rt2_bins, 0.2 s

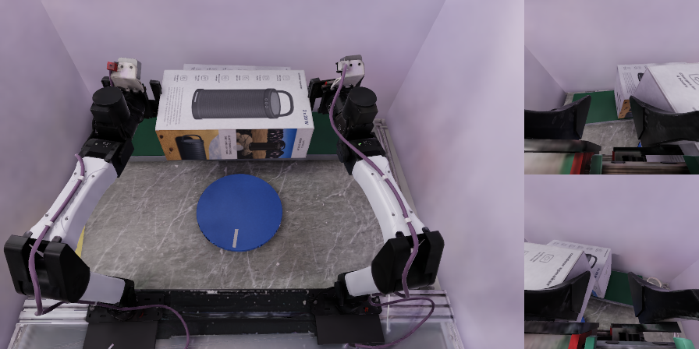R 462 -225 396, 98 20 4, 20 -98 1, 80. L 463 231 370, 99 -11 -5, -11 -99 1, 80. Camera -184 -18 956, 55 -6 -83, -4 -100 5

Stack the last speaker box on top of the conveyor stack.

0 144 128 139 127 129 126 2 145 128 139 128 129 128 0
